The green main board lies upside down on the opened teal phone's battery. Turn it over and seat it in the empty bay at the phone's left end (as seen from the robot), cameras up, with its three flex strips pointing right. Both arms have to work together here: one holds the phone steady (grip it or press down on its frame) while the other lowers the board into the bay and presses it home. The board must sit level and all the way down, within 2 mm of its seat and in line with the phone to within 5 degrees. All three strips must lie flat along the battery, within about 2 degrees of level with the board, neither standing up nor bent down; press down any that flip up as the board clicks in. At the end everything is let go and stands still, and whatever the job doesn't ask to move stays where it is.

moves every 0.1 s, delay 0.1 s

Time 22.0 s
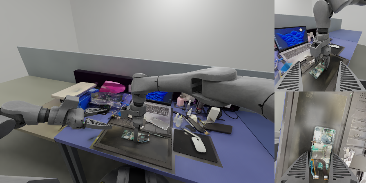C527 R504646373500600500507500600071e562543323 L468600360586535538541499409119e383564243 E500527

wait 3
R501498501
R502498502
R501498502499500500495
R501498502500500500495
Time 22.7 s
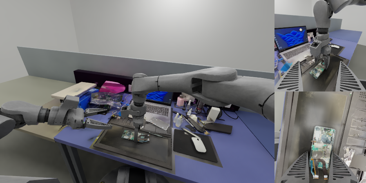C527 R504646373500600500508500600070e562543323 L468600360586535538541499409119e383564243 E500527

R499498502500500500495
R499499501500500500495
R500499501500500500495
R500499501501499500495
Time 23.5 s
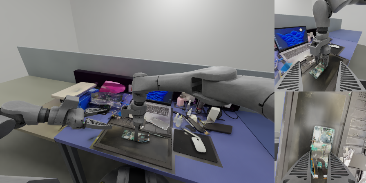C527 R504646373500600499508501600057e561543324 L468600360586535538541499409119e383564243 E500527

R500501500500500500508
hold
hold
hold
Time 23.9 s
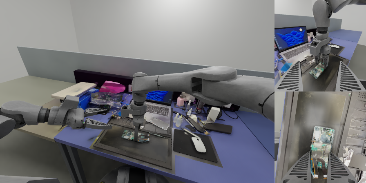C527 R504646374500600499508501600057e562543324 L468600360586535538541499409119e383564243 E500527

hold
R500499500
R500497499
R500491499
R500485500500501501500
R500480498498505505500 Le496491501
R500479496497508509500 Le496490501
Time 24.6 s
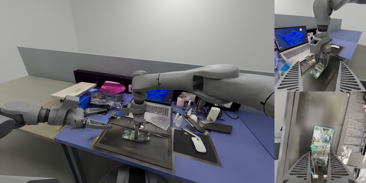C527 R504642373498600499509501600057e564541324 L468600361586535538541499409119e383563243 E500527

R504481497497511512500
R505485495496513513500e539500496
R507488494495514514500e539503494
R505484497496514514500
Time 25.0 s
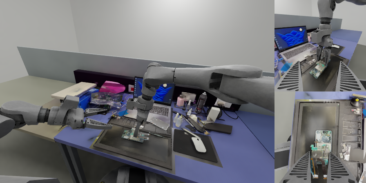C527 R503634372478598496525509597057e577542322 L468600360586535538541499409119e382561243 E500527

R505485495495514514500
R507489492494514514500 Le497492501
R507489493494514514500 Le497491501
R507490492495514514500e538509480
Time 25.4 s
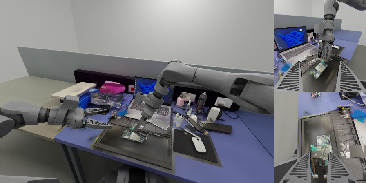C527 R503627371460591497537519591057e590546318 L468600361586535538541499409119e382560243 E500527

R507490492495513514500e538507478
R506486498496513514500
R504485497495514515500
R504487494495513515500
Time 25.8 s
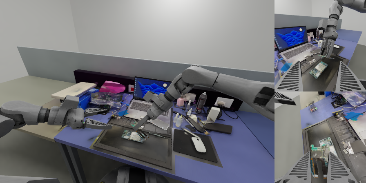C527 R504621369441581501548534581057e603550309 L468600360586535538541499409119e382560244 E500527

R505489494493512514500 L503499501501502499489
R504488494491510514500 L506500501501503497489
R503487496489508513500e513502486 L509497502502505496486
R503486496487506513500e507500493 L511496502503506494492e501502517
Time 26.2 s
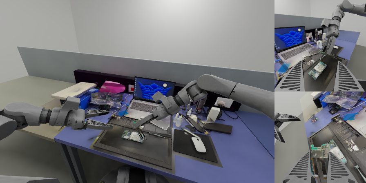C527 R505615366425566502550554567057e611554300 L470602360588532534537498407103e382561247 E500527

R503485497486505513500 L511494504504506494487e501502519
R502484497486505514500 L509495505504506495491
R501486495485504514500 L510494505503506494486
R501487494484504514500 L511494505503506494491
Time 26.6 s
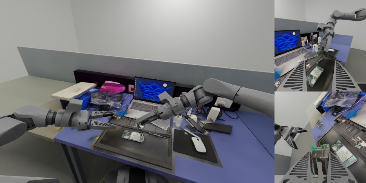C527 R506609365415553497543572554057e612555298 L475602360593524528529498404087e383563253 E500527

R501487493484504513500 L511494505504506494487e505506523
R501488492484503513500 L511495505504506494492e505503525
R501487493484503514500 L509494505504506494487
R501486493484504514500 L510494506504506494491
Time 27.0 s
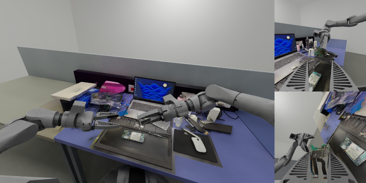C527 R507604363406535493530589535057e611558298 L480602360597515520521498402069e386566261 E500527

R501486493484504513500 L512495505503507494487
R501487493484503513500 L512496504503507494492e510503528
R501487494485503513500 L512495505504506494490e509499530
R500487494485504513500e498507497 L509493507504505495494
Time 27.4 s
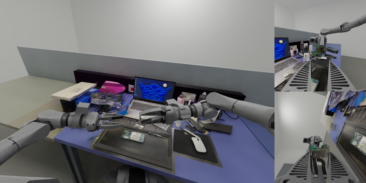C527 R508597361401513493512598513057e609562297 L485602360599505510510499401051e391570272 E500527

R500490494488503511500e500504497 L514493507503504496500
R502490498492502508500 L515494507503503497500
R501490502496501505500 L519494504502502498500e505497515
R499495500 L518494504
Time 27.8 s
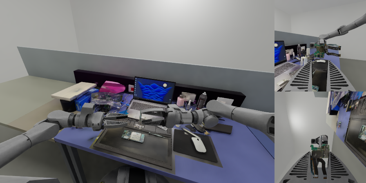C527 R508594360400501496501600500057e608564297 L492602361600500505505500400047e394569280 E500527

R499498499 L515493504
R500498499 L510497501
R500499498 L509500500
R500499498e504494500 L510500500e500493508
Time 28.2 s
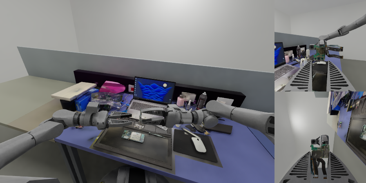C527 R508594360400500495500600500057e608564297 L496600362600500506506502400047e395569282 E500527

Re504493500 L510500500e499491509
R500492505 L505495503
R500498502 L505494503
R500500501 L505497501
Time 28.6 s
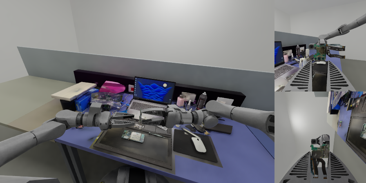C527 R508594359400500495500600499057e608563297 L499601362600500506506501400047e395567283 E500527

L506498501
L506499501e500495507
L505499500e500494507
L500494503
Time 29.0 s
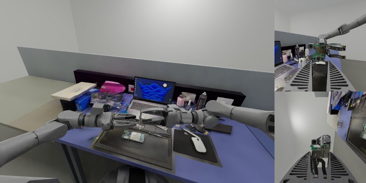C527 R508594360400500495500600499057e608563297 L501602361600500505505500400047e395567284 E500527

L500495502
L500497500
L500497500
L500498500
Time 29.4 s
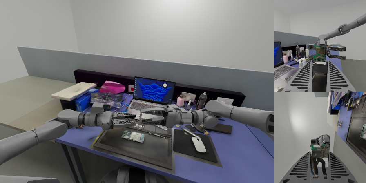C527 R508594360400500495500600499057e608563297 L501601362600500505505501400047e395566285 E500527

hold
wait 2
L503499501
L506499502
L508500501
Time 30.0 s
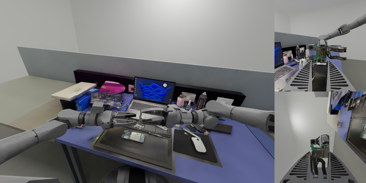C527 R508594360400500495500600499057e608563297 L502600362600500506506502400047e395566285 E500527

L508502500
L508504500
L507504500e502496507
L507503499e501495507
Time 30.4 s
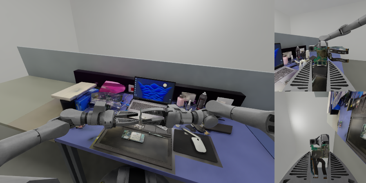C527 R508594360400500495500600499057e608563297 L505601362600500505505501400047e395566286 E500527

L504498502
L502498501
hold
hold
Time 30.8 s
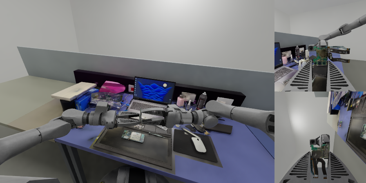C527 R508594360400500495500600499057e608563297 L506600363600500505505502400047e395565287 E500527

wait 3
L502502500
L503502500
L502502500499501500495
L501502500499501500495
L500502499499500500495
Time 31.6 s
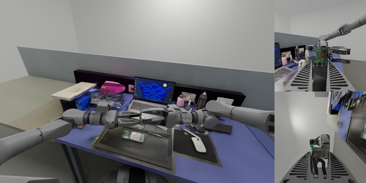C527 R508594360400500495500600499057e608563297 L507600363600500505505502400044e396565287 E500527

L500502499500500500495
L499502500500500500495
L499502500500500500495
L499501500500500500495
